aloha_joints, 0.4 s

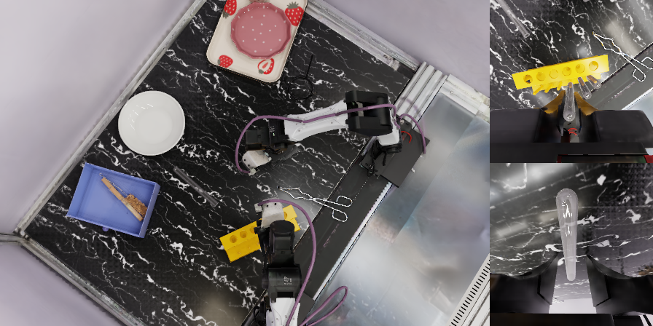R joints 39 113 73 -50 0 -33, 260 -121 16, 0 -1 -100, 95 -31 0, 46. L joints -55 53 51 -53 -8 -11, 143 139 177, 45 -39 -80, -65 -76 0, 14. Camera 162 221 1494, 11 -15 -98, -82 -58 0
[-0.955, 0.919, 0.895, -0.927, -0.140, -0.194, 0.17, 0.673, 1.975, 1.269, -0.876, 0.001, -0.584, 0.53]

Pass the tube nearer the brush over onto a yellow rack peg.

[-0.957, 0.917, 0.792, -0.824, -0.142, -0.191, 0.00, 0.673, 1.974, 1.269, -0.876, 0.001, -0.584, 0.53]
